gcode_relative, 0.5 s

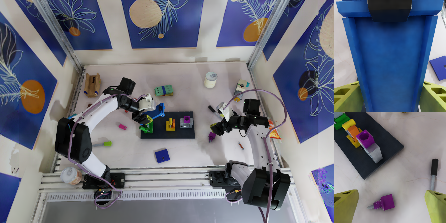R 243 -251 144, 46 55 -70, 74 -68 -5, 79. L 283 71 153, -3 -71 -71, -100 3 1, 60. Camera -169 -15 949, 51 1 -86, -2 -100 -2

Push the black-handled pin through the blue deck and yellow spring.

T1 G91 G1 X-0.1 Y0.3 Z-0.1 A0.0 B-0.1 C-0.1 S79.5
T2 G91 G1 X0.0 Y0.0 Z0.0 A0.0 B0.0 C0.0 S19.4
